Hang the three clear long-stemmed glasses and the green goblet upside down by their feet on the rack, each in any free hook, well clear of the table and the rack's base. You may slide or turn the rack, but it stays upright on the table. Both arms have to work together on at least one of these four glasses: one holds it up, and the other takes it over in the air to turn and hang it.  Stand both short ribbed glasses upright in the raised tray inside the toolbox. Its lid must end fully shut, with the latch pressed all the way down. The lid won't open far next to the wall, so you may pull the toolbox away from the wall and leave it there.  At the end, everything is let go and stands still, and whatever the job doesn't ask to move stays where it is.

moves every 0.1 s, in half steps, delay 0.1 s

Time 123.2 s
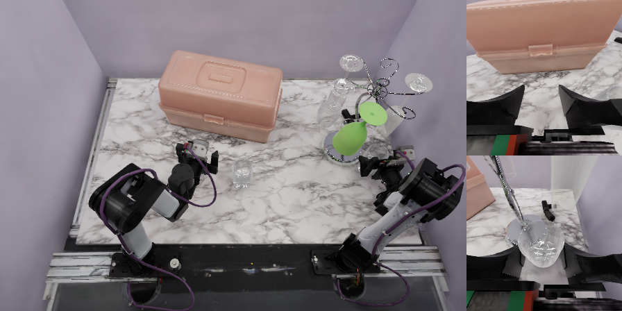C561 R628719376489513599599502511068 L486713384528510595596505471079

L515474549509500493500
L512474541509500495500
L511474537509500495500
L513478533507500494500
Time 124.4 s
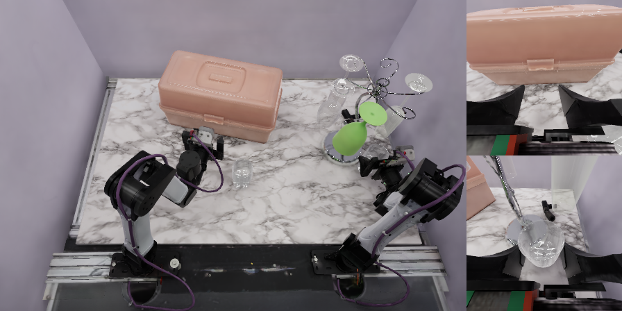C561 R628719376489513599599502511068 L490711395526505596596503474079

L501486513
L501486513
L502488512
L502494507
hold
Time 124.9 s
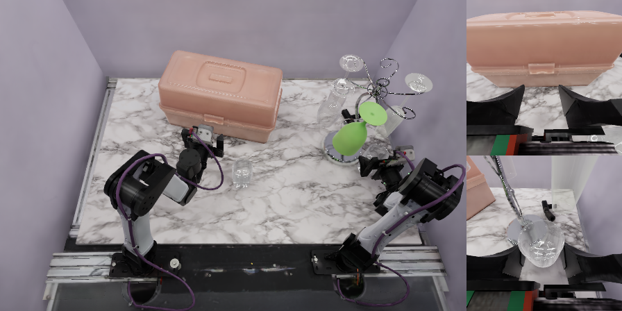C561 R628719376489513599599502511068 L490709396525503597597502475079

L500504500
L500504500
L501504498
L501504498
hold
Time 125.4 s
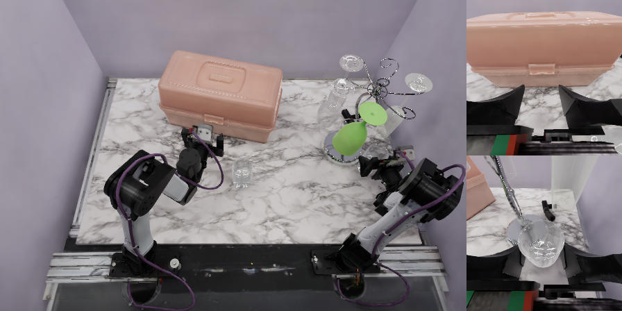C561 R628719376489513599599502511068 L490709397525503597597501475079

hold
hold
R501478498 L504500517
R499456497 L508500533
R484446474500496500490 L512500546
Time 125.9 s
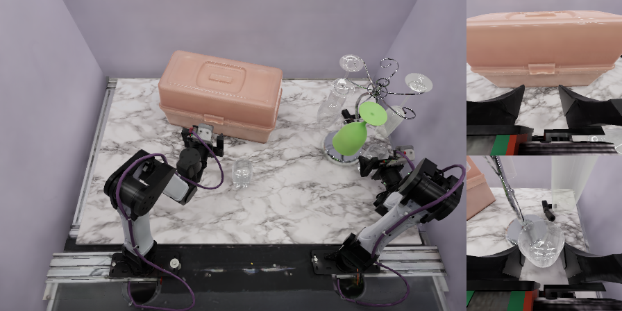C561 R628719376489513598599503511068 L490709398525503597597501475079

R471444452500494500490 L512504546
R466466444497492503490 L510506534
R458484436493488506490 L509506527
R453490434493486506490 L508506523
